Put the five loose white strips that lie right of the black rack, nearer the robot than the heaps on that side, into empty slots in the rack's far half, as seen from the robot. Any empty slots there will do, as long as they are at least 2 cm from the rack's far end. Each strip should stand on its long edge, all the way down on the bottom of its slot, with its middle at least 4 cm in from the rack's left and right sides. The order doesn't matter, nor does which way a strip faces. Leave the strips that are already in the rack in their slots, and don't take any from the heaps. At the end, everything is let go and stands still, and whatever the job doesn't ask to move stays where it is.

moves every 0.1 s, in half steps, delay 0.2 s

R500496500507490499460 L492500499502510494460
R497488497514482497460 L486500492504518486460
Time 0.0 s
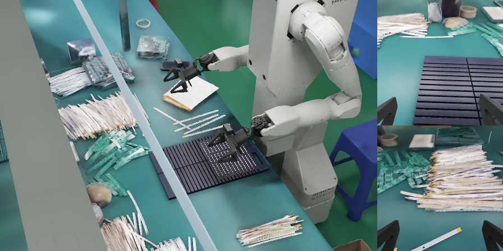C544 R473857691414536464462502592089e621847749 L522859583414537466462498593090e667846648

R493486495522472499460 L473498486506528481464
R491482492526468500467 L460486476503530482485
R488490488528466501483 L448484484504532480500
R488498486528466501495 L447488491505532478500
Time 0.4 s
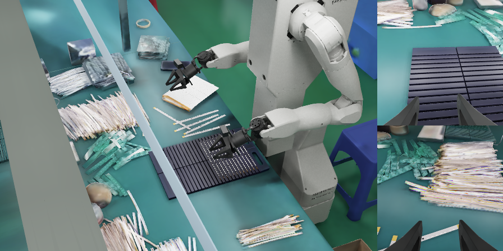C544 R474858691421543457450494586033e615846758 L520861585414548481476494597040e665847638

R488504486527466498500 L445486501504534480500
R487510490527468498500 L446484503504534480500
R486510492529468499500 L449484507502532479500
R488510493529468499500 L452482506502532479500e458420253
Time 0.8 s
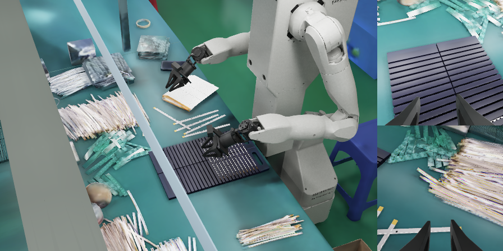C544 R473859688432552449433483572021e602845773 L512859587419559503496490599039e656850618

R487510494529466499500 L454484515504536476500e448384221
R485508496528466501500 L455490524507544468500e420354205
R483510495528468501500 L452492525508550462500e390328198
R482510497529468499500 L445482522507556457500e359306200
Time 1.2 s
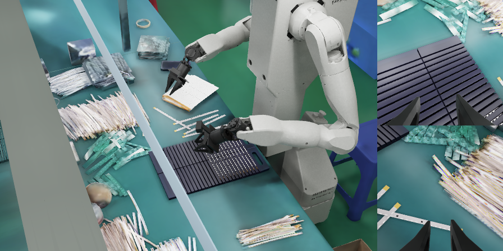C544 R473863686446563444418474551021e585840786 L504857592425564519512485598039e650846596

R482508497529468499500 L446480518507560453500e334284211
R478504499528468501500 L449484517509562447500e314266229
R477504497525470502500 L451486518509566443500e293250246
R479504498525468502500 L452484516512572437500e272234261
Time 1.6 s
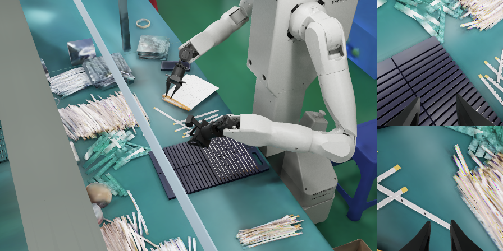C544 R474869684463576447407470521021e563831796 L498855602435567536529479593039e639837573

R480504496526468500500 L452482516511576433500e251220278
R478502495526468500500 L451478514512582427500e230206297
R475500493525468502500 L454478506513586423500e216196315
R477502492525466502500 L456476496513592419500e203188336
